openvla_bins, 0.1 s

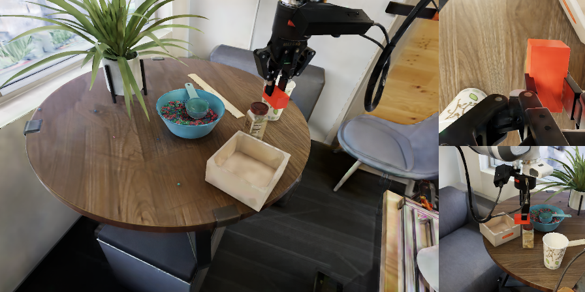R 124 -127 528, -9 74 66, -92 19 -33, 27. Camera 399, 10 -74 -66

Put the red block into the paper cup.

131 121 137 128 130 129 0
